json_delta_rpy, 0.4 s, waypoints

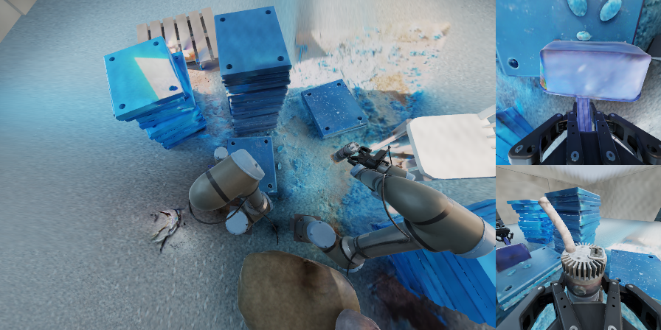R 499 -418 427, 63 70 -35, 74 -67 0, 67. L 340 405 272, -3 20 -98, -98 -19 0, 28. Camera 76 118 1347, 27 8 -96, 12 -99 -5

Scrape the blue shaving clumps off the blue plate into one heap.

{"right": {"position": {"x": 0.1, "y": -0.1, "z": -0.5}, "rotation": {"roll": 0.2, "pitch": 0.0, "yaw": 0.3}, "grip": 0.31}, "left": {"position": {"x": 16.5, "y": -98.5, "z": -1.2}, "rotation": {"roll": -2.2, "pitch": -0.9, "yaw": -0.3}, "grip": 0.00}}
